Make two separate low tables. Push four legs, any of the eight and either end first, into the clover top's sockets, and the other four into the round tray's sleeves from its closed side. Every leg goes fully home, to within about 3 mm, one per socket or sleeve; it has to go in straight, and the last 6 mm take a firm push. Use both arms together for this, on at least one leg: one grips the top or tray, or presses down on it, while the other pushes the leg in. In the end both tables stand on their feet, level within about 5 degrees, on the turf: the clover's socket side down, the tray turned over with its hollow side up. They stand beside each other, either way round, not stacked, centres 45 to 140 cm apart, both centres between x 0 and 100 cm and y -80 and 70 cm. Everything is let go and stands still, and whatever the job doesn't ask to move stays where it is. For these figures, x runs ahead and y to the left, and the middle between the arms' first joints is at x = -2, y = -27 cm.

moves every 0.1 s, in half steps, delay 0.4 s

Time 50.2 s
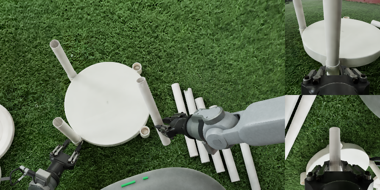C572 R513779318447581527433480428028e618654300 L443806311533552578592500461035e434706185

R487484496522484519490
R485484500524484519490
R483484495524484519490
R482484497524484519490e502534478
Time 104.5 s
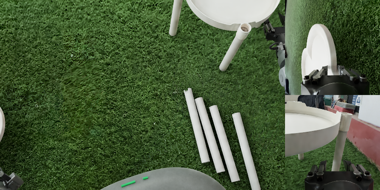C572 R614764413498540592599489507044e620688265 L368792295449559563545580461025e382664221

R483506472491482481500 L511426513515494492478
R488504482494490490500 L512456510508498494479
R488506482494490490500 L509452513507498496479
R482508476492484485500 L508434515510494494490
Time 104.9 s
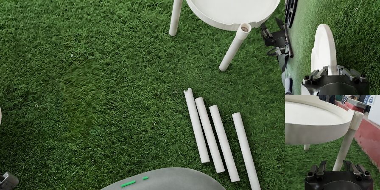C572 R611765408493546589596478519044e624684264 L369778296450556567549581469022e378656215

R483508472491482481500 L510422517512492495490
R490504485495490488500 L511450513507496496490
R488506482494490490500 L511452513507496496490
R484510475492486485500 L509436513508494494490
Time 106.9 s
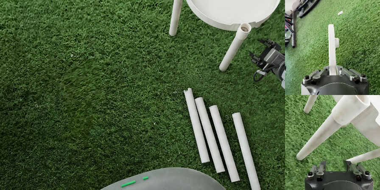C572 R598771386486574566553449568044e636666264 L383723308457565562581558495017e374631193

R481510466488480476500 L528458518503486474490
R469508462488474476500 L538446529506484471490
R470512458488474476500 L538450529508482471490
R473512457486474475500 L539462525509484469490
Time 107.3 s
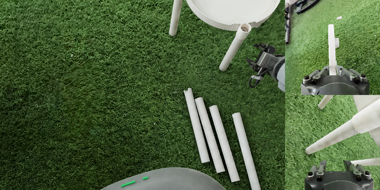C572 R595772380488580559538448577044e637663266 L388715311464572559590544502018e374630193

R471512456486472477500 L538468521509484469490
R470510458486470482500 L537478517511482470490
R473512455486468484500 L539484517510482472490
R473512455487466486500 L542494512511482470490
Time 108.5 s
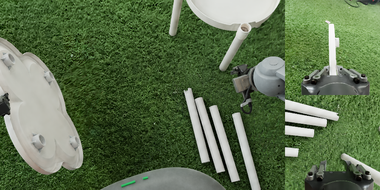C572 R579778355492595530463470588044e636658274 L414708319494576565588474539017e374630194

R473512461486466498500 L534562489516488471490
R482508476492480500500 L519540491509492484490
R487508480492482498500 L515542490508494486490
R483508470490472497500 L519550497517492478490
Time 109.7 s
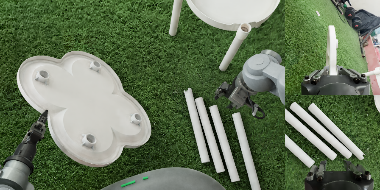C572 R568783336487599500417489555044e632661279 L433737315513551585553424538018e375642199

R488506484494486500500 L494546498504498495490e516542496
R485508479492478500500 L500558500507498490490e522558496
R483510472490476497500 L501574496508498488490
R486506484494486498500 L492548498504498493490
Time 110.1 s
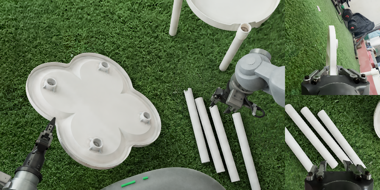C572 R565784331490599492409494542044e630663282 L435751313517543589543416533018e377654203

R488506484496486499500 L483548495500498494490
R487506480492478498500 L481558495500496492490
R481508472490476499500 L480574490500496492490
R485506486496486501500 L484548491499498496490
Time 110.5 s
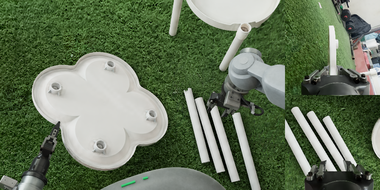C572 R563785326492599486405496530044e627665284 L436762313519538591537412529017e381664203

R490506485494486498500 L477550492495496495490e517526490
R488506478492478498500 L477560492494496490490e523536492
R478508473492476500500 L477576487493494490490
R488506482494486498500 L479548492495496495490
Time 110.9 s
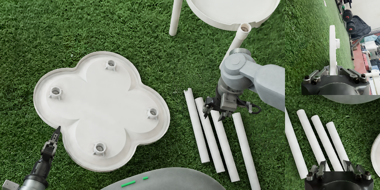C572 R560786322495598480402498518044e624667286 L434773312520535591531409528018e385671204

R488506484494484498500 L483548493495498495490
R486506477492478498500e475498528 L483562495492496492490
R480508474492476498500e472496532 L483568493492496492490
R486514475492478498500 L487558496493498494490
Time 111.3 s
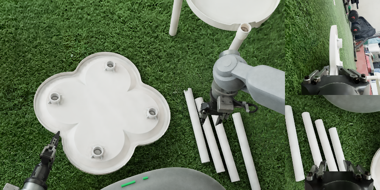C572 R558787318498597475400500505044e621668288 L431784310521537591524408532018e390678204

R489520478492482498500 L487550496493498494490
R492518485494488498500 L488540499495498495490e525526501
R493514490496490499500e479492523 L490532499e521522498
R495508495498494499500e487482525 L490518499
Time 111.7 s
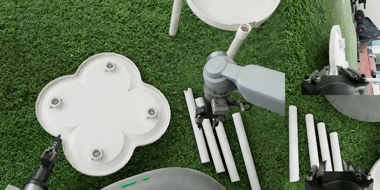C572 R555788314503595470400501490044e617669292 L430795309522539589518408536018e394684206

R501512496 L492514498497498497490
R503518497 L494514500
R501518498 L496516501
R501518496e486490519 L496514501498500499490
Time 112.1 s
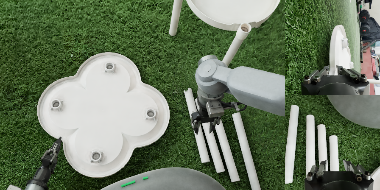C572 R553790312506594467402500482044e613670295 L429802309523541588514409538018e399688207

R501518496e485486523 L496514501497500497490
R506516500 L495514503
R503514497 L498510501
R500506500 L498504501
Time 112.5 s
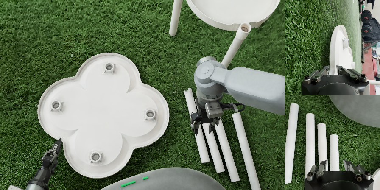C572 R553793311506594467402500482044e612669297 L429805308523542588513409540018e400690208

R501504498e493492510
Re493492509
hold
hold
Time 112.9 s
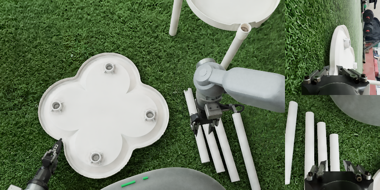C572 R554796311507594467402501482044e610668299 L428807309524543587512410541018e402691208

hold
R499520498 L498500501500500500522
R497540497500496500500 L499500502500500500522
R497542495 L500500500500500500519
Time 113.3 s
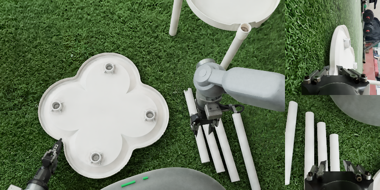C572 R554796311507594467402501482044e609667300 L428807309524543587512410541018e402691209

R497536497e470504517 L502500499500500500506
R498528499e474496520 L493500481
R504522499 L485498465
R502520499 L474500445
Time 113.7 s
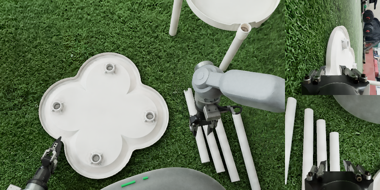C572 R553801311507594468402501480044e607669301 L428807309524543587512410541036e402691209

R502520501 L472500438
R501520498e477496516 L480486451504508507500
R501520498e474492520 L488468470508516517500
R504512501499498498460 L496454486511522522500
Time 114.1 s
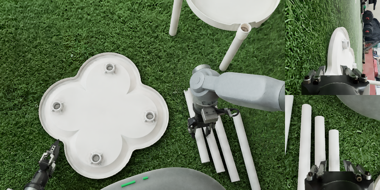C572 R553806311507594467402501480044e602670303 L426807305523542588512409540039e400690207

R504504499499500498460 L502450494512524522500
R501500502500500500469 L502448499514524523500e475468487
R499500502500500500473e492484514 L503448497514524525500e475466485
R501498502500500500473e489480518 L499456502514522525461
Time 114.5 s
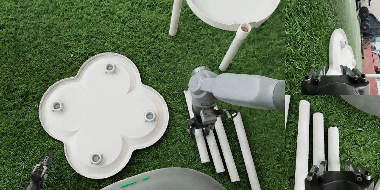C572 R553810311507594467402501480038e599670305 L422802296527541587522409536039e396685202

R503500503502498499473 L505464505514524523461
L513480512514524523472
L515494514512524524491
Re487480517 L517502519512524524500
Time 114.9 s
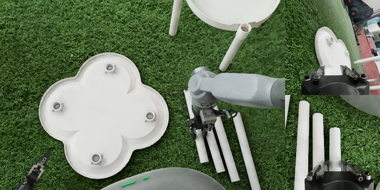C572 R553810311507594467402501480028e598669306 L422792295535538586544413521033e390678201

Re484478520 L515504521514524525500
L515504519513524527500
L514504518513522527500
L515504521514522525500
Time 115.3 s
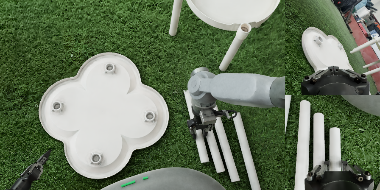C572 R553810311508594467402501480028e597668307 L425788298545536582560420502000e388676204

Re483484516 L517504519512524524500
Re483480518 L515504521514524525500
L515502521514524525500e503504518
L517504519512524524500
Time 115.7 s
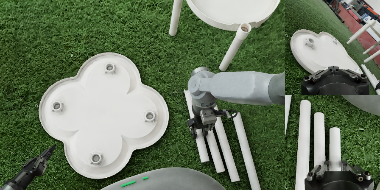C572 R553810311508594467402502480028e595666309 L429788302552537577573434483000e389677209

L511500526514522525500
L514500525516522525500
Re481484515 L517504519514524525500
Re481482517 L517504519512524524500
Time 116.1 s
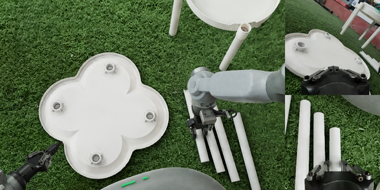C572 R553810311508594468402501480028e593664311 L433789305559540570578450463000e389677213

R504500501 L517500521514522523500
L517500519514522523500e503500511
L519502516511520520500e504502509
L512498518509512513500
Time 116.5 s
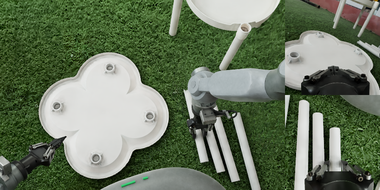C572 R553810311508594467402501480028e592663312 L437790310563544564578469445000e389676218

Re482486514 L511498513507512510500
Re482484514 L512500510507514512500
R504500501 L509500511507512512500
L510500509507512512500
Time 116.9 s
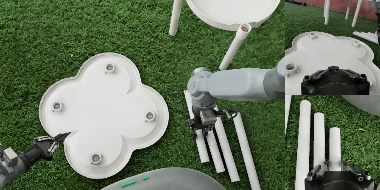C572 R553810311508594467402501480028e591662313 L440790313565549559572486432000e389676222

L512502508507512512500
L509500507505506505500e503506497
Re488490507 L503500503e502508492
Re490492507
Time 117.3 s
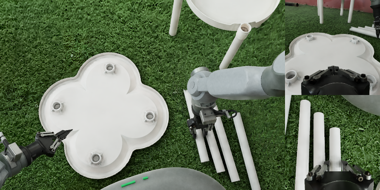C572 R553810311508594468402501480028e589661314 L442790315565552555566496425000e389675224

hold
hold
hold
hold
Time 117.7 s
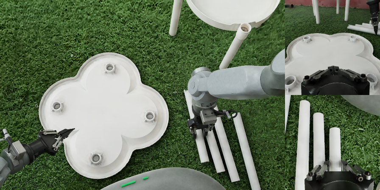C572 R553810311508594467402501480028e588660315 L443790316566552554563500423000e390676224

hold
hold
hold
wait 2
R500478500
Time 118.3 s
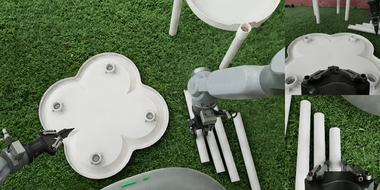C572 R553810311508594467402501480028e588659315 L443790317566553554563500423000e390676224

R500458500
R497442503
R495434505503500503490
R495452505
R481464515510496507490
R462466531518494509490
R456466531518496509490e509468505
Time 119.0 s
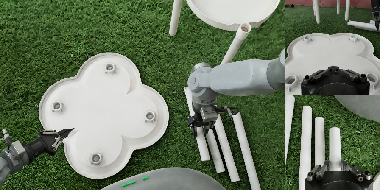C572 R552801312508594468402501480028e591653316 L443790317566553554563500423000e390676224

R454470531520494512490 L503512503
R453472535523492513490 L508524508
R459474528520494510490 L508524508e522528502
R456472531518494509490 L505530512e528532504
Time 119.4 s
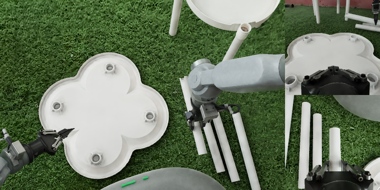C572 R547793317504597478403498478028e596646317 L443790317566553554563500423000e390676225

R449470540522494512490 L502538515
R453474535520494512490 L506534514
R454474531520494510490 L498530508
R449470540524494511490e510504494 L496528505
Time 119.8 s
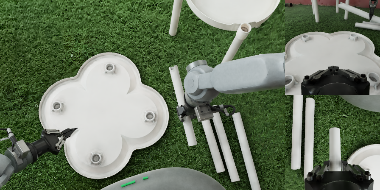C572 R538788324497600493404495472028e597642317 L445795318566553554563500422000e393680226

R453472535520494512490e510506494 L497522503
R453476533520494512490 L497516503
R449476540523494513490 L495514503
R452478530520494512490 L498510501e516516494
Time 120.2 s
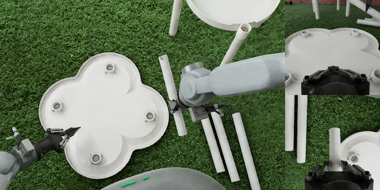C572 R528783332490599509406493467028e597641317 L447801320566553554563500422000e399686229

R452482530520494510490 L498510501e514516494
R448482537524492511490 L495512503
R455484529518494509490 L498510501
R455486529518494511490e494520498 L498504499
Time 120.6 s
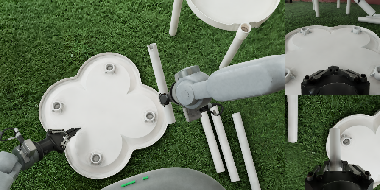C572 R519777340481595524408491462028e598641317 L447805320566553554563500422000e403689231

R445486541523492513490e490528499 L498500501
R455490533520494510490
R455492535520494510490
R448492544523494513490
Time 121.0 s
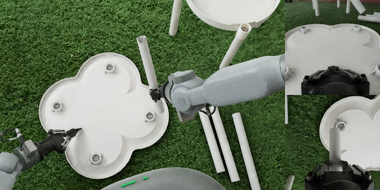C572 R509774347472589537411491456028e595643318 L447807320566553554563500422000e406691231

R457496534520496510490
R458498532520494510490 Le505508491
R449496540524492511490 Le505508489
R462502533519494507490
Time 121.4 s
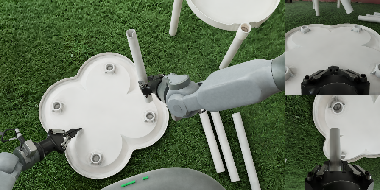C572 R499771356463579549414491450028e592647318 L447807320566553554563500423000e406691231

R457500534521494508490
R451498542526494511490
R460502532518494509490e483548487
R460502532518494509490e486552482
